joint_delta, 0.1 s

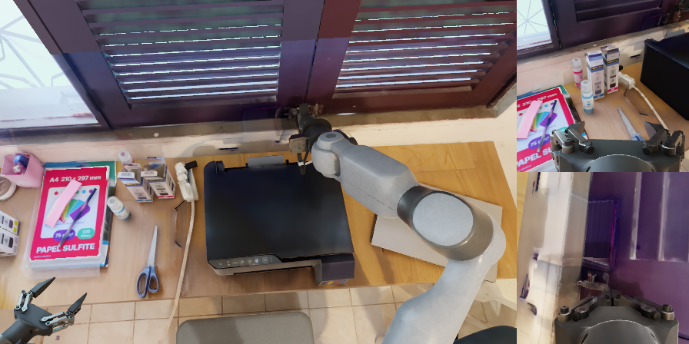R joints 51 58 -117 79 43 -13 2, 785 -203 213, 81 16 -57, 56 12 82, 0. L joints 113 -54 -96 -130 -34 41 56, 307 375 247, 72 -39 -57, -47 -88 0, 89. Camera 136 -53 1203, 41 -3 -91, -7 -100 0

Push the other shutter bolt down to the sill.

R493501498500500501501500 L500500500500500500500501
